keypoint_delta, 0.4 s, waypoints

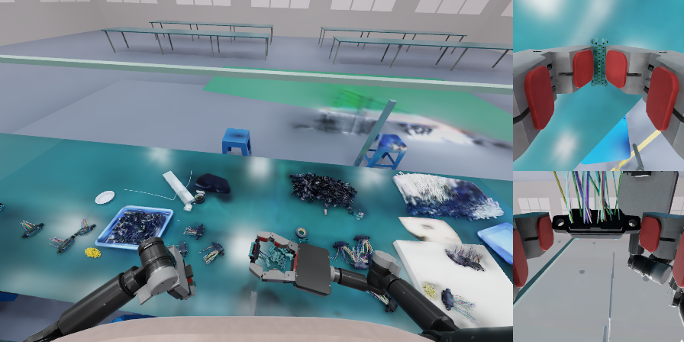R 8 657 246, -97 -4 25, -24 -4 -97, 86. L -267 890 186, 0 100 0, 43 0 -90, 14. Base. Camera 953, 2 70 71, 100 -2 0

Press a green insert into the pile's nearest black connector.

R500499501499500494502501503 L500500500498500504502500496 B499509523
